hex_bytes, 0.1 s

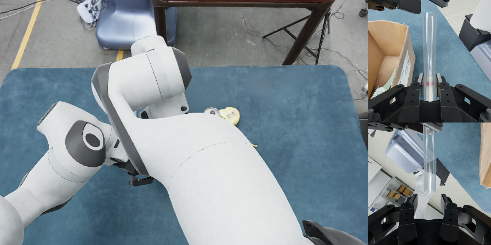R 24 615 120, 31 57 -76, 66 44 60, 39. L -57 696 138, 67 70 -23, -32 0 -95, 19. Camera 873, 1 92 39, 100 -1 0

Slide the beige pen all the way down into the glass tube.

75880A8047F48157F58A9800800800800800800FF6
